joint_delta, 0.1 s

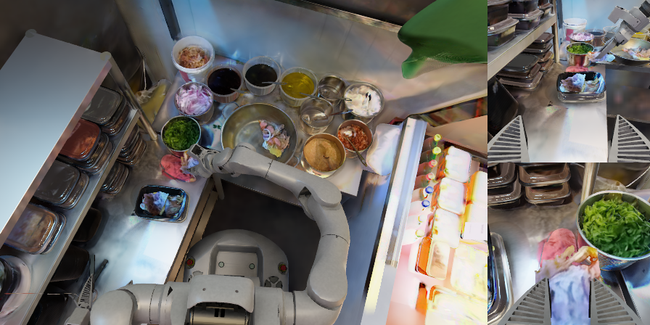R joints 12 -18 -77 -92 74 -59 -13, 505 187 126, 25 50 -83, 89 -45 -1, 53. L joints 170 -13 -36 -135 -40 -34 -44, 39 386 278, 82 -7 -57, -9 -100 0, 119. Camera 53 -45 1407, 34 2 -94, 5 -100 0

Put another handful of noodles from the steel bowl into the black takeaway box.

R501508487468498490503499
